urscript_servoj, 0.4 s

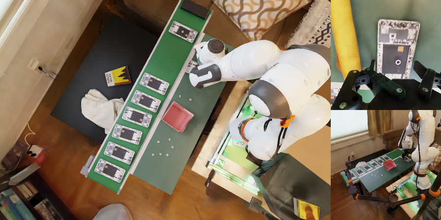R joints -13 18 -8 -151 18 169 -48, 379 -179 301, 0 0 -100, -14 99 0, 89. Camera 374 217 1407, 5 -8 -100, -85 -52 0
servoj([-0.2334, 0.3189, -0.1451, -2.6369, 0.3158, 2.9538, -0.8381])
rq_move(0)

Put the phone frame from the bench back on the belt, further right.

servoj([-0.2508, 0.3403, -0.1266, -2.6369, 0.3305, 2.9752, -0.8528])
rq_move(1)
